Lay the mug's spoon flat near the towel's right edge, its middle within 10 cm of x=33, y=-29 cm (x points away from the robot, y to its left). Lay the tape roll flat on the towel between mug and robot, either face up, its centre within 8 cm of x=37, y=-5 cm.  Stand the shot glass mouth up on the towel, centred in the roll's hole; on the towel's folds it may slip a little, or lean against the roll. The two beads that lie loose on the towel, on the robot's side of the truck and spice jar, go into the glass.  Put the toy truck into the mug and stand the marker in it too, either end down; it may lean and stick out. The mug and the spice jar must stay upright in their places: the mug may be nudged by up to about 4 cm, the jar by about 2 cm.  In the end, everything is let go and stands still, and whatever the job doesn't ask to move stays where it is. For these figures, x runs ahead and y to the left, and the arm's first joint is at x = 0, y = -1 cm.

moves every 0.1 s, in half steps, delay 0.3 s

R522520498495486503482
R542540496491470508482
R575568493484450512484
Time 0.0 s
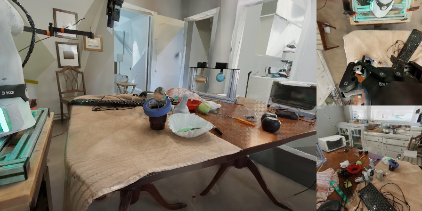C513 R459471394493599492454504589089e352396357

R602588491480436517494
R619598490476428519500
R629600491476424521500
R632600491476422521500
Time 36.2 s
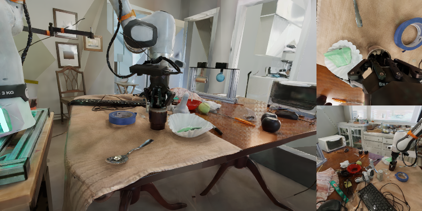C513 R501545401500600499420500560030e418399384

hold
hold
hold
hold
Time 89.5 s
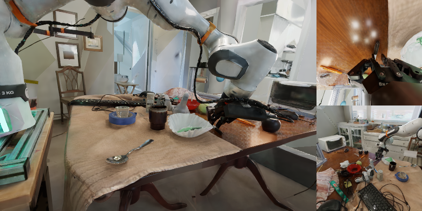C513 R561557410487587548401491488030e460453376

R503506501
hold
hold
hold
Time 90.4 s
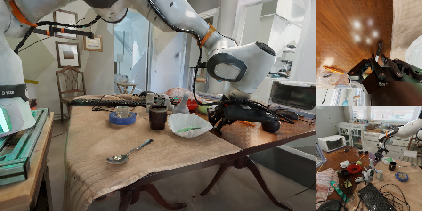C513 R563559410489587549401493490029e460453376

R500500500500498500490
R500500500500498500490
R500500500500500500490
hold
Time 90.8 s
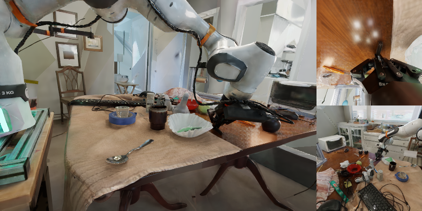C513 R563559411489587549401494490010e460453377

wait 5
R500468500
R500438500499498498490
R499388498492494495490
R495348496486488492490
R476326491473482490490
R458322483464478486490
R416348473451470480490
R381376464442466476490
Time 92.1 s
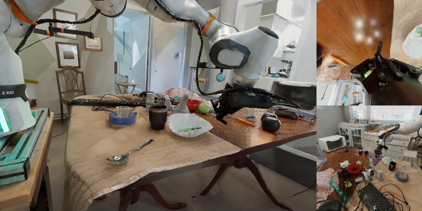C513 R566546412493588547401499486010e458447378

R348418455436462470490
R327448451436458466490
R303472447437456468490
R277500441437456472490
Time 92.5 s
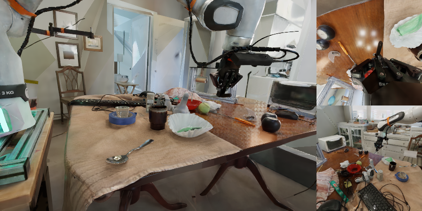C513 R562523411499597525405507471010e447427383

R258526437437458477490
R252538438440460477490
R264536447446460476490
R320518467467470480490
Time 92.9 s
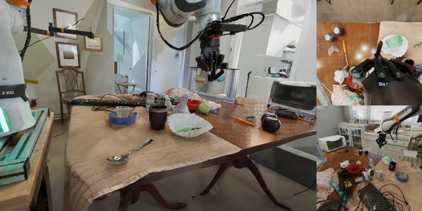C513 R549509407521597492417514446010e427406387

R344490476469468474490
R377500485474472476490
R390520491477476477490
R414544500488486484490
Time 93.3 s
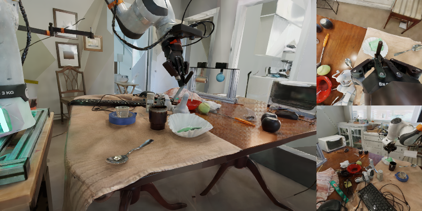C513 R521516400534589469431501428010e408395383

R440554508496492489490
R462556511500496493490
R476558514503498494490
R485542514504500495490
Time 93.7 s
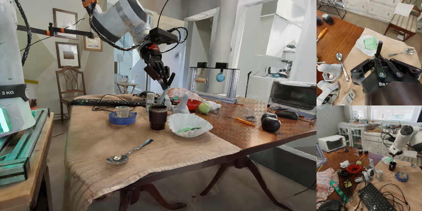C513 R507520398546581462440497420010e401392379

R491526512504500495490
R497508511504500495490
R501498509504498495490
R502494511504498495490
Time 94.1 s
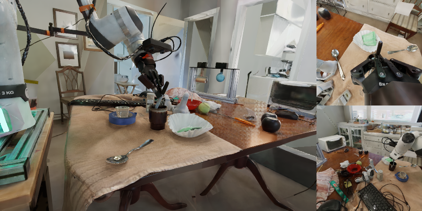C513 R503528398547580462440497420010e403393381

R501494509504498495490
R501494506504498495490
R499496503
R498496501
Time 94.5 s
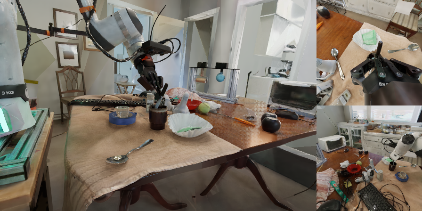C513 R503529399547580462440497420010e404393382

R496496498
R496496498
R495498496
R495498496
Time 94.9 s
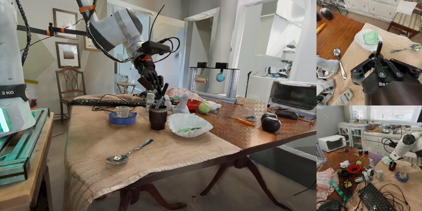C513 R504529400549579464441500420010e404393382

R495500496
R496500498
hold
hold
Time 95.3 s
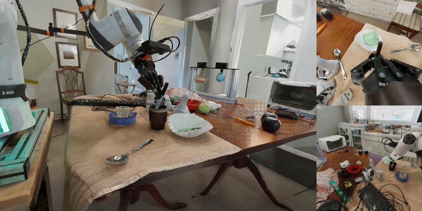C513 R504528400549579464440500420010e404393381

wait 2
R500506500
R500512500
R500516500
R503522501
R503526501
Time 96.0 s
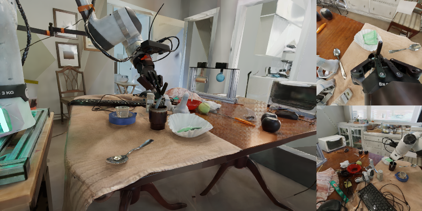C513 R503528400549580464441500420010e403393381

R504528502
R504530502
R506530503
R508528502
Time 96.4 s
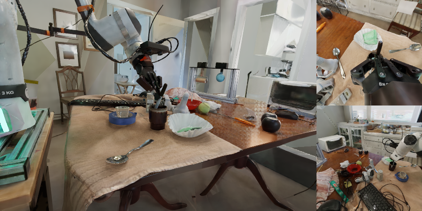C513 R502530399549580464441500419010e404393381

R508528502
R511530503
R514528504
R514530504
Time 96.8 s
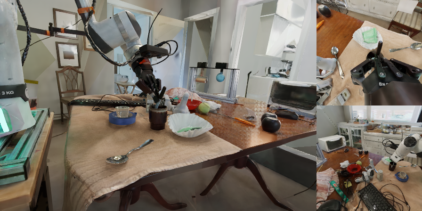C513 R502532399549580464441500419010e405394382

R512532505
R512532505
R512526505
R512522505
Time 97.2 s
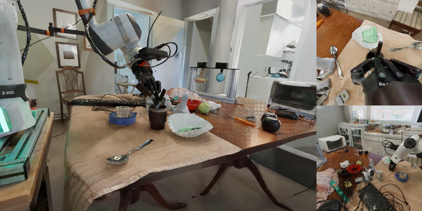C513 R502534399549580464441500419010e407394383

R510518506
R510518506
R510518506
R510518506
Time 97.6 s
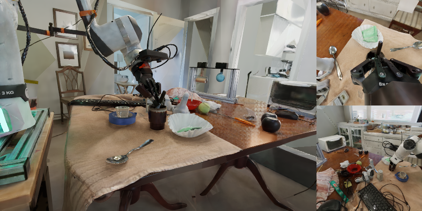C513 R502536399549580464441500419010e408395384

R500500500
R500500500
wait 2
R497500499500500500518
R497500499500500500518
R497500499500500500518
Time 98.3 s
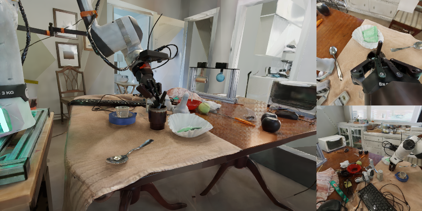C513 R502536399549579464441500419010e409395385

R497500499500500500509
R499498498
R500498500
R500498500
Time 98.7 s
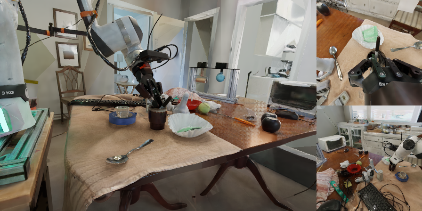C513 R502536399549580464441500419028e409395385

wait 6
R485476509
R472454519
R450428530506502506500
R432408531507504512500
R410400525516506528500
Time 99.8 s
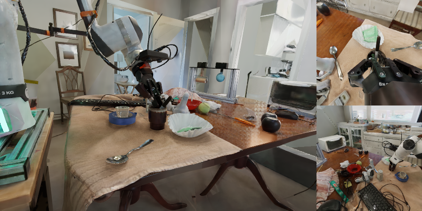C513 R502536400549580465441501419028e407395384

R396398520525508539500
R383404514536510549500
R377408512542510554500
R386424512539508551500
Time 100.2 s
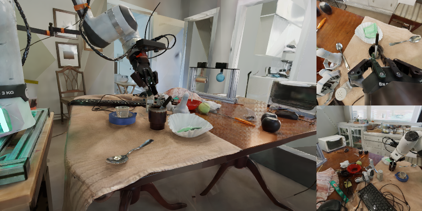C513 R495525407542586470438503422028e397391377

R398436512536504546500
R426462509524500532500
R452480505514498520500
R468494505505496513500
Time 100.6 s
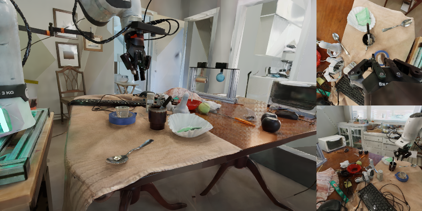C513 R481513409518597486431502428028e383390364

R476500503503496510500
R480500502501496509500
R484498500502496508500
R488496500501496506500
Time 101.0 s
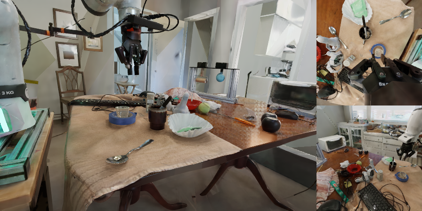C513 R475509410510599493430502429028e379390358

R493496500
R498494501
R500496500
hold
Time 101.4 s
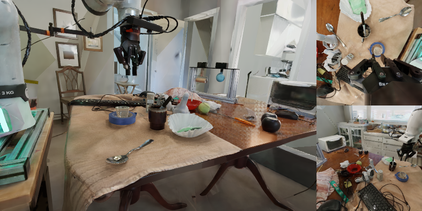C513 R473509410507600494431500428028e378390358

hold
hold
hold
hold
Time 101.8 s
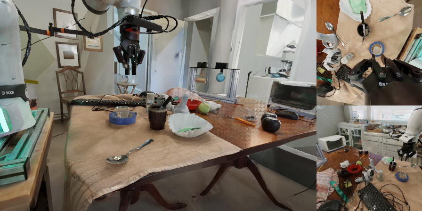C513 R473509410506600494431500427028e378390357

hold
hold
hold
hold
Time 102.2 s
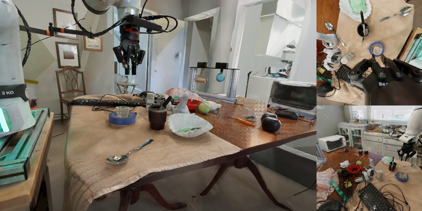C513 R473509410506600494431500427028e378390357

hold
hold
hold
hold
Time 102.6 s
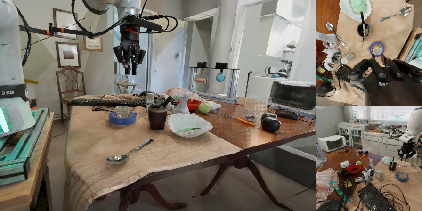C513 R473509410507600494431500427028e378390357

hold
